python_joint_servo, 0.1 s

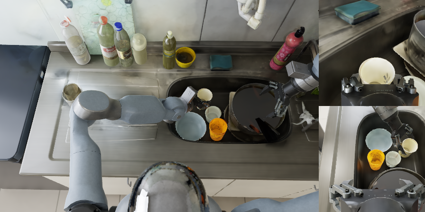R joints -95 -31 56 82 51 -2 -81, 443 -355 316, -6 40 -92, 100 0 -6, 102. L joints 153 79 -90 -80 -107 6 -23, 606 -172 88, 55 -53 -65, -70 -72 0, 72. Camera -1 3 1209, 44 4 -90, 4 -100 -3
right.servo_j([-1.663, -0.533, 0.981, 1.431, 0.898, -0.038, -1.421])
right.gripper.move(0.102)
left.servo_j([2.677, 1.371, -1.568, -1.404, -1.872, 0.100, -0.393])
left.gripper.move(0.072)

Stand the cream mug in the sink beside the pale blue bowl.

right.gripper.move(0.103)
left.servo_j([2.688, 1.376, -1.560, -1.391, -1.862, 0.092, -0.388])
left.gripper.move(0.049)
